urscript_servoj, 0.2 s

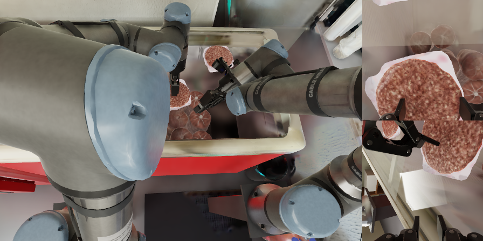R joints -72 -109 -134 -35 142 -10, 349 -102 35, -32 72 -61, 25 -56 -79, 26. L joints -110 -119 -103 -58 87 -107, 471 -23 -13, -18 1 -98, 98 -5 -18, 70. Camera 56 41 722, 35 -10 -93, -10 -99 7
servoj([-1.2490, -1.8939, -2.3409, -0.6074, 2.4737, -0.1720]) # right
rq_move(179) # right
servoj([-1.9160, -2.0801, -1.7894, -1.0164, 1.5192, -1.8620]) # left
rq_move(50) # left

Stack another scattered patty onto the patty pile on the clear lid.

servoj([-1.9233, -2.0593, -1.8251, -1.0002, 1.5188, -1.8692]) # left
rq_move(51) # left
